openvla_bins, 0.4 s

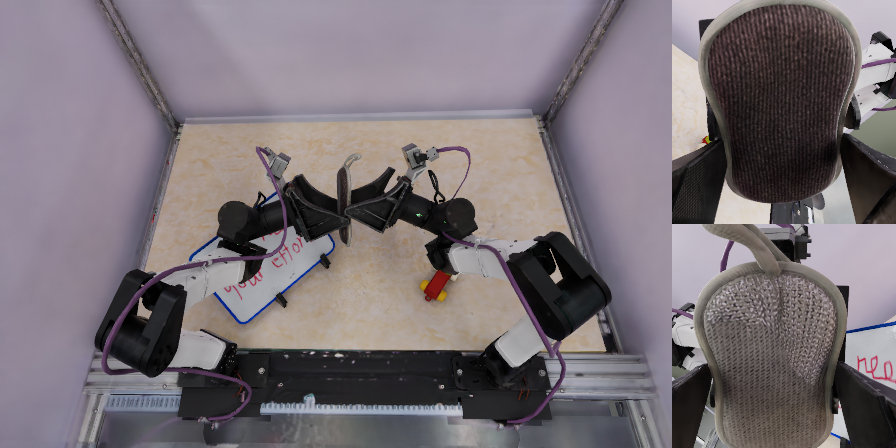R 26 -42 778, -91 -37 -19, -6 -32 94, 88. L 11 -23 784, 94 -32 -15, -4 33 -94, 82. Camera 956, -4 -50 -87

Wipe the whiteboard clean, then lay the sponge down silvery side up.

128 128 128 128 128 128 178 128 128 128 128 128 128 180
